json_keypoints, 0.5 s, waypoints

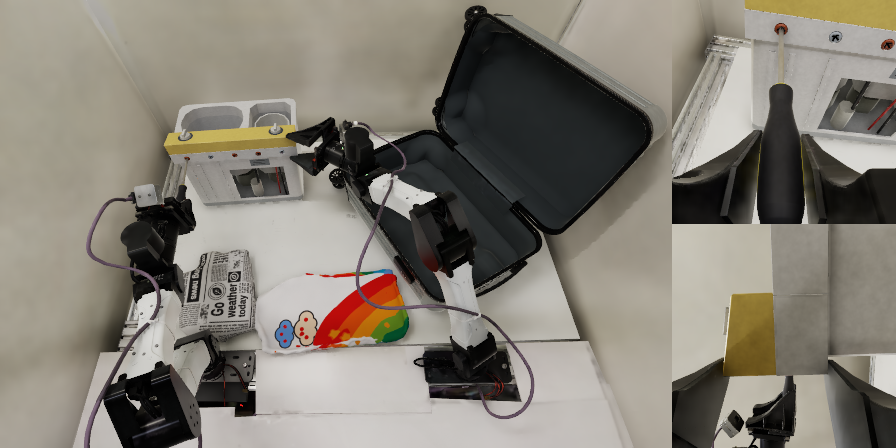R 499 111 251, 57 82 -4, -4 -2 -100, 70. L 329 375 239, 99 10 -4, 11 -98 16, 27. Camera -174 -17 949, 53 2 -85, 1 -100 -2
{"right": {"points": [430.1, 13.1, 255.5, 500.6, 112.2, 295.9, 497.1, 110.5, 205.9]}, "left": {"points": [209.6, 362.8, 244.4, 331.4, 352.2, 243.0, 326.3, 398.0, 235.4]}}

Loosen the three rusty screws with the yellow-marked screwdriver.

{"right": {"points": [432.4, 8.7, 255.5, 501.3, 107.5, 277.4, 500.1, 107.1, 228.2]}, "left": {"points": [210.6, 361.2, 244.4, 330.9, 365.2, 246.2, 328.9, 380.3, 233.3]}}
